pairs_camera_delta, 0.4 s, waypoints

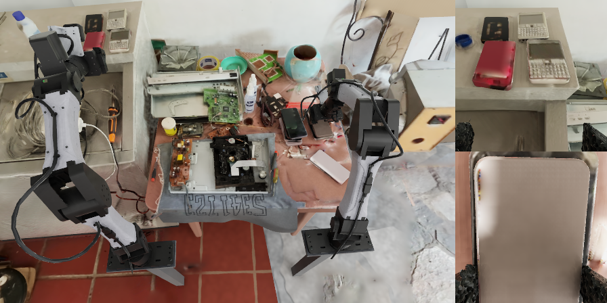R 368 -124 1083, -2 30 95, 99 -13 6, 70. L -401 -282 789, -5 -60 80, 100 -7 1, 75. Camera 895, -2 -53 -85

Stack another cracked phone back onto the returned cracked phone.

R: position x=-1 y=-9 z=-27 rotation rx=+0.1 ry=-0.2 rz=+0.6 grip=-17 | L: position x=+0 y=+0 z=+0 rotation rx=-0.1 ry=-0.1 rz=+0.2 grip=+1
